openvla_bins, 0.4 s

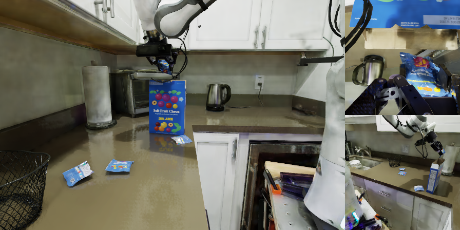R -33 -214 854, 18 55 82, -97 -5 24, 51. Camera 289, 1 -97 -23

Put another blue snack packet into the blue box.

128 147 131 129 128 127 32
